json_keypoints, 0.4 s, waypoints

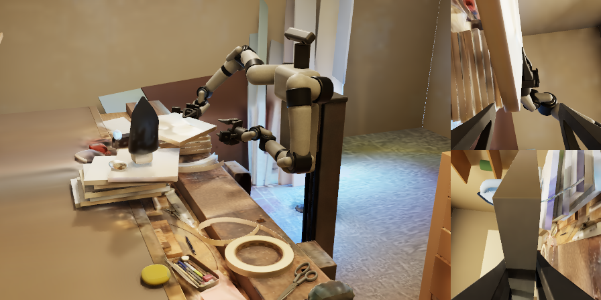R 345 -418 264, 65 76 2, 9 -5 -99, 19. L 233 -246 265, 55 -83 10, -14 2 99, 59. Camera 905 1704 913, -32 -88 -34, -94 34 0
{"right": {"points": [266.7, -508.5, 261.5, 343.5, -416.9, 283.9, 347.1, -418.8, 245.0]}, "left": {"points": [166.2, -146.7, 252.9, 227.2, -245.1, 303.7, 238.2, -246.8, 225.3]}}

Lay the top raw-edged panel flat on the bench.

{"right": {"points": [274.5, -505.6, 271.6, 351.4, -414.9, 290.9, 354.2, -415.3, 271.1]}, "left": {"points": [162.7, -148.8, 251.4, 223.9, -247.3, 301.7, 234.5, -248.9, 222.8]}}
